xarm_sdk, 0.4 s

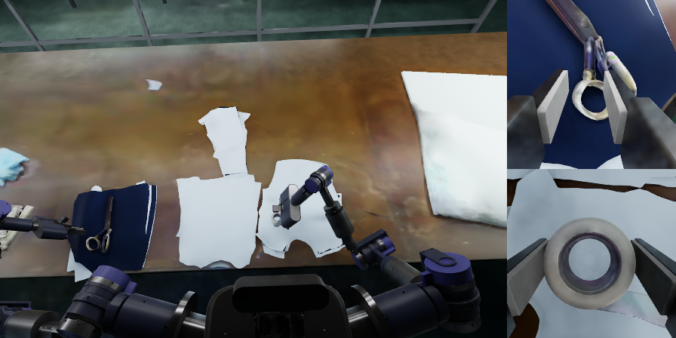R 416 -54 76, 2 37 -93, 100 -5 0, 57. L 383 781 94, 18 -55 -81, -55 -74 38, 27. Camera -100 32 1253, 55 1 -83, -3 -100 -3
right.set_servo_cartesian([416.3, -53.7, 76.3, 180.0, -22.0, 87.1])
right.set_gripper_position(539)
left.set_servo_cartesian([383.0, 781.1, 94.5, 154.7, -26.0, -24.5])
left.set_gripper_position(253)

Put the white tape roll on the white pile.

right.set_servo_cartesian([429.7, 63.1, 77.9, 180.1, -21.9, 84.5])
right.set_gripper_position(435)
left.set_servo_cartesian([382.3, 778.9, 91.1, 154.5, -26.1, -24.6])
left.set_gripper_position(239)
